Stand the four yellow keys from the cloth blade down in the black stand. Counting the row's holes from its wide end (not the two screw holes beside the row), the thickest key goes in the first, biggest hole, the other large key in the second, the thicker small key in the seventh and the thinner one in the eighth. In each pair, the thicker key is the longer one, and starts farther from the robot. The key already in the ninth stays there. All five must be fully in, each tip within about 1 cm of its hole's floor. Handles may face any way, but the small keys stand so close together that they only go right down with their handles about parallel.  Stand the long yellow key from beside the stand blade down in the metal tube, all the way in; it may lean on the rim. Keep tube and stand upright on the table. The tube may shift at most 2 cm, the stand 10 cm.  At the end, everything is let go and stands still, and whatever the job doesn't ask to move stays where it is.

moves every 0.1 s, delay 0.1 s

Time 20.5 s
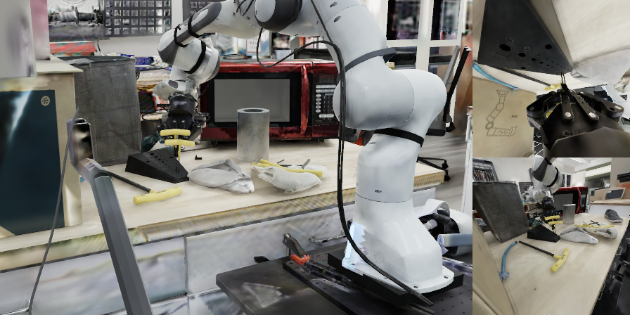C515 R460589591495571430600499491003e536495557

R498505505
R497506506
R497506506
R497506506
R497506506
R497506506
R498505505
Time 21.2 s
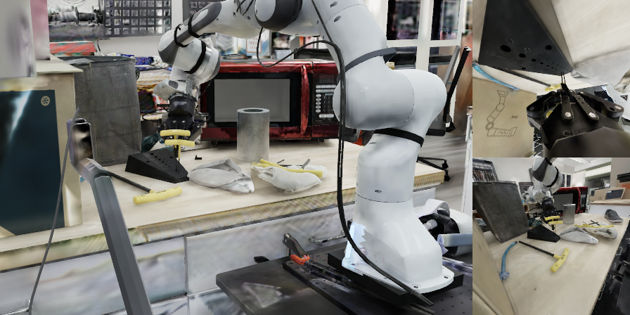C515 R460589591494571430600499491003e536495556

R498505505
R498505505
R498505504
R498501503
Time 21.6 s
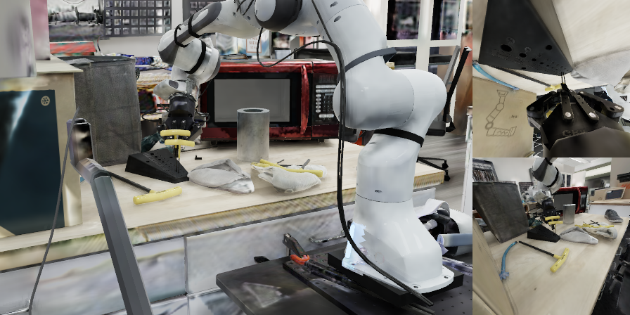C515 R460589591494571430600500491003e536495556

R498496502
R496495505
R494495507
R495495506
R496495505
R497497503
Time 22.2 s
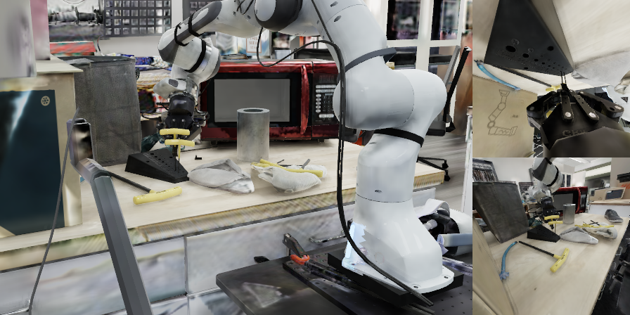C515 R459589593493572431600501491003e536495556

R497497502
R498498502
R498499501
hold
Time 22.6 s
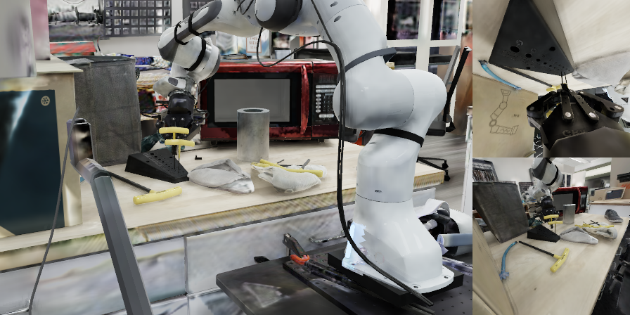C515 R459588594493573432600502491003e536495557

hold
hold
R500499498
R500498498
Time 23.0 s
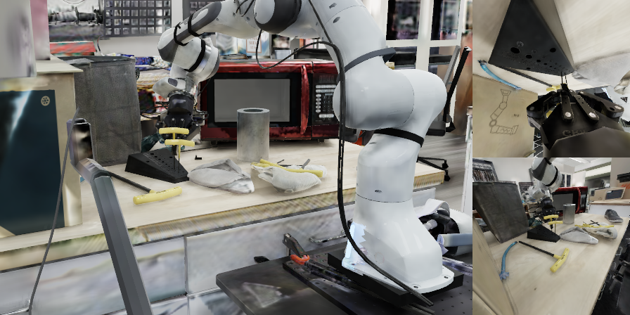C515 R459588594493572431600501491003e536496557

R500498499
hold
hold
hold
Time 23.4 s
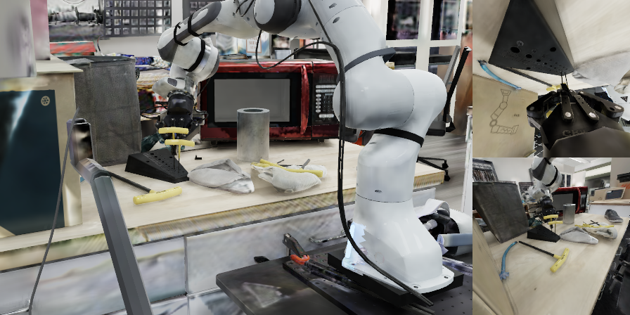C515 R459588594493572431600501491003e536497557

hold
R501501499
R501502499
R502503498
R502504498
R502505497
R503506497
R503506496
R503506496
R504506496
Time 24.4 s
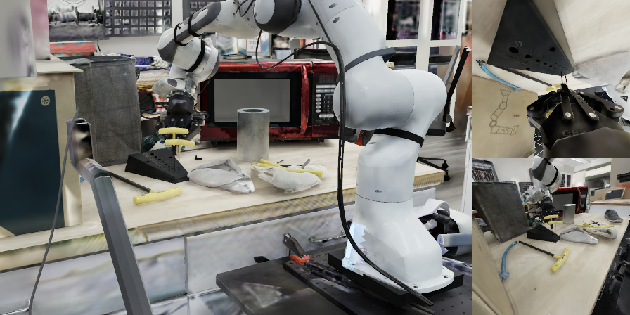C515 R459588593493572431600500491003e536497557

R504506495
R504506495
R504505495
R503505496
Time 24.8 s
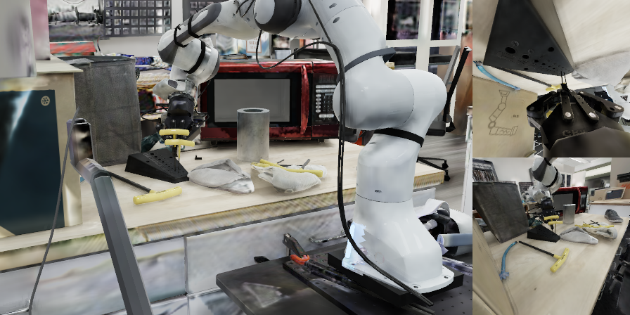C515 R459589592494571430600500491003e536497557

R503506496
R502506497
R502507498
R501507498
R501507498
R501507498
R501507498
R502507498
R502507498
R502507498
R502507498
R501507499
R501507499
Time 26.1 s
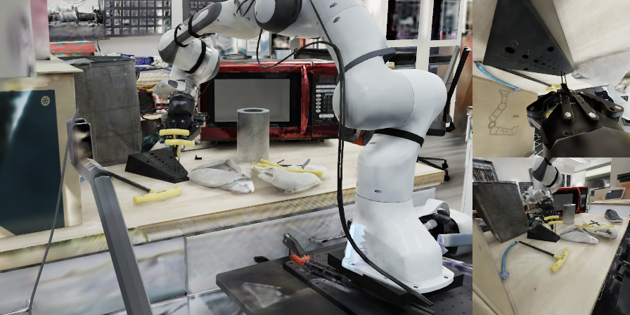C515 R459589592493571430600500491003e536496557

R499506502
R497505505
R495505507
R494505509
R493505510
R493505511
R495506507
R498506503
R498504502
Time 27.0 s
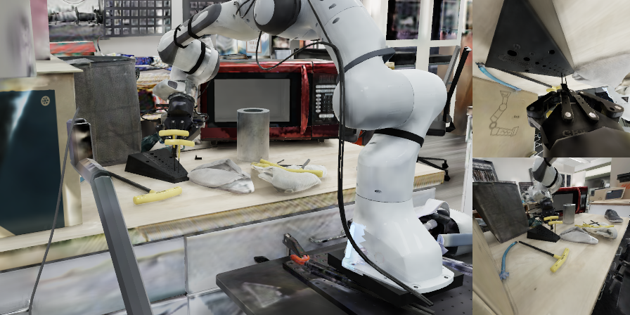C515 R459590593493572430600500491003e536497558

R499502501
R500501499
hold
hold
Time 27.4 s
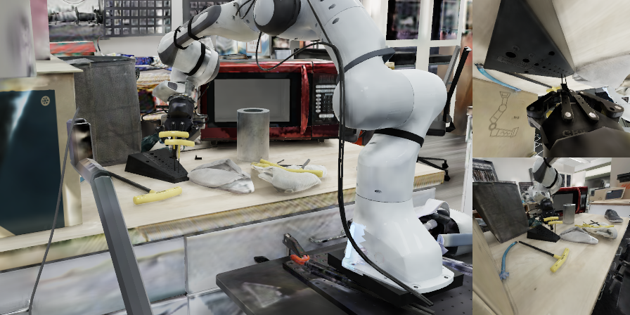C515 R459591593493571430600500490003e536498558

hold
hold
hold
R501502500
